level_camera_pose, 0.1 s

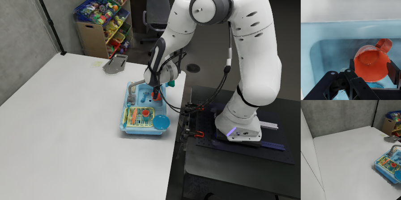R 32 825 746, -7 100 1, -8 0 -100, 55. Camera 908, 0 76 65, 100 0 0
R508706436493600501492500400055

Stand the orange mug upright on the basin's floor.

R508708437491600501492501400016
